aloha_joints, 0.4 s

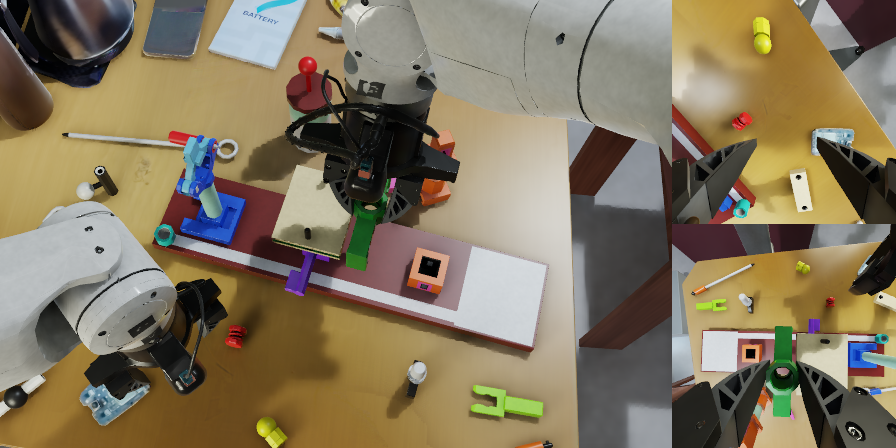R joints 20 -94 -49 -64 43 -36 64, 412 40 166, -26 5 -97, 18 98 0, 32. L joints 52 -18 -23 -126 26 10 -76, 261 241 56, 1 -1 -100, -72 69 -1, 84. Camera 92 42 834, 40 4 -91, 11 -99 0
[0.908, -0.308, -0.402, -2.205, 0.460, 0.168, -1.323, 0.94, 0.342, -1.645, -0.857, -1.123, 0.756, -0.630, 1.111, 0.35]

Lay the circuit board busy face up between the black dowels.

[0.949, -0.141, -0.397, -2.233, 0.429, 0.089, -1.209, 0.94, 0.342, -1.645, -0.857, -1.123, 0.756, -0.630, 1.111, 0.00]
